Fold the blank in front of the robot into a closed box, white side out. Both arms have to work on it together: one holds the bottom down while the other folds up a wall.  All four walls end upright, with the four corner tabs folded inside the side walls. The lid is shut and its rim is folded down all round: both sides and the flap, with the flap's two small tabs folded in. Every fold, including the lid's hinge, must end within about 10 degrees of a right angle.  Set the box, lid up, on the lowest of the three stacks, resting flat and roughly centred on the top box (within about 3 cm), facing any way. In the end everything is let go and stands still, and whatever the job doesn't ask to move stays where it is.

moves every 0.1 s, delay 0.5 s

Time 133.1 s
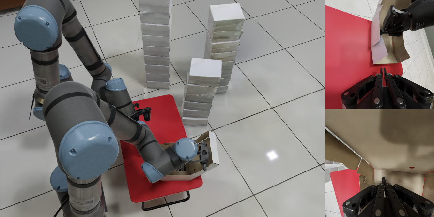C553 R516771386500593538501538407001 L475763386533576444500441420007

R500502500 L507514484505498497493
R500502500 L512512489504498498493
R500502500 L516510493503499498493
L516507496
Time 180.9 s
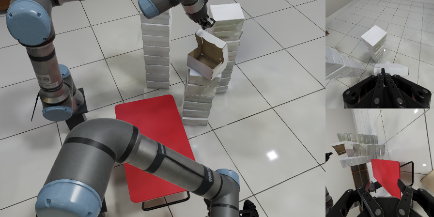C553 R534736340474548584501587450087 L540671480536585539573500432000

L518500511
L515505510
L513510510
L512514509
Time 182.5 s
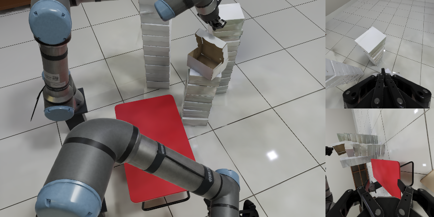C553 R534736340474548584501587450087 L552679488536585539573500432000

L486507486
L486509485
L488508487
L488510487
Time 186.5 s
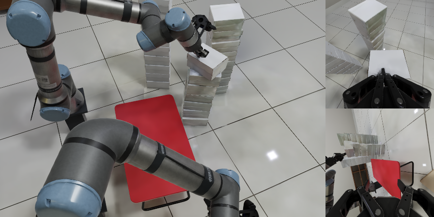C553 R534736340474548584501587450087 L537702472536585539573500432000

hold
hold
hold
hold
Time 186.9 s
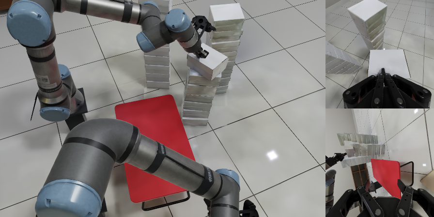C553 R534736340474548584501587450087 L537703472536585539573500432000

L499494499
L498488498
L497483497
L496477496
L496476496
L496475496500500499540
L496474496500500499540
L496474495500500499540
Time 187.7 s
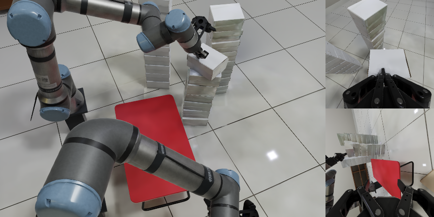C553 R534736340474548584501587450087 L537703472536585539573500432000

L496473495500500500540
L496474495500500500534
L496474496500500500540
L496474496500500500540
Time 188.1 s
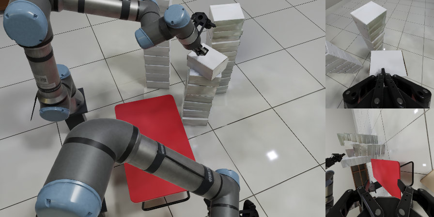C553 R534736340474548584501587450087 L536698471536585539573500432000

L496474496500500500540
L496473496500500500540
L496474496500500500536
L497480496500500500521
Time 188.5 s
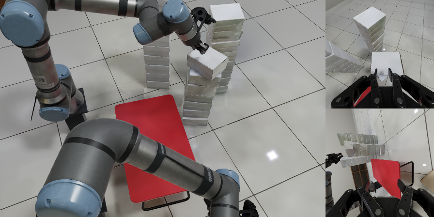C553 R534736340474548584501587450087 L535692470536585539573500432039

L498485497500500499508
L499491498500500499507
L499494499
L499496500
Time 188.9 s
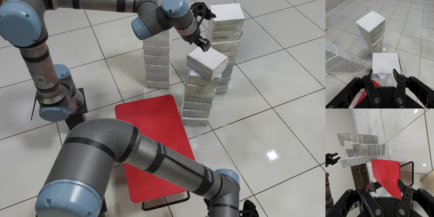C553 R534736340474548584501587450087 L534687469536585539573500432067

L499497500
L500497500
hold
hold
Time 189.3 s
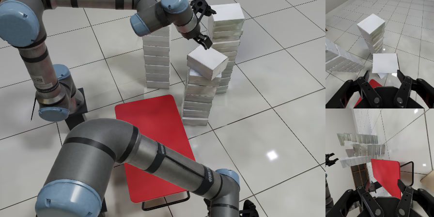C553 R534736340474548584501587450087 L534683468536585539573500432088

hold
hold
hold
hold
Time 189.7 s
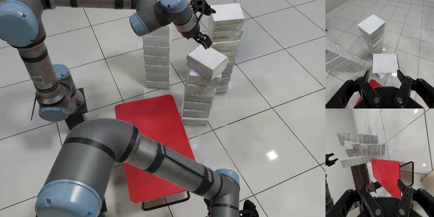C553 R534736340474548584501587450087 L533682468536585539573500432088

hold
hold
hold
hold
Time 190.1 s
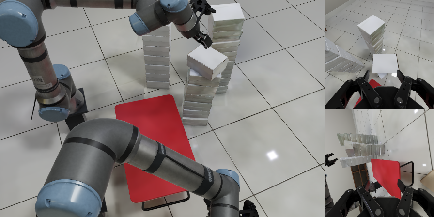C553 R534736340474548584501587450087 L534682468537585539573500432088

hold
hold
hold
hold
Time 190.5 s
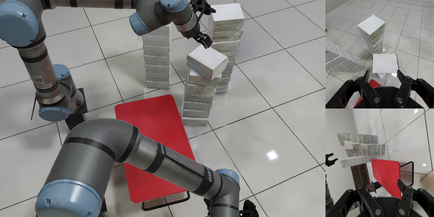C553 R534736340474548584501587450087 L534682468537585539573500432088

hold
hold
hold
hold
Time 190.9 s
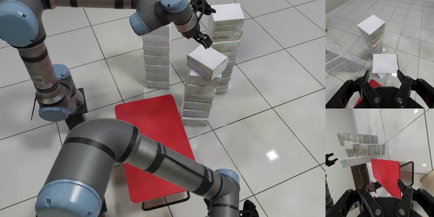C553 R534736340474548584501587450087 L534682468536585539573500432088

done
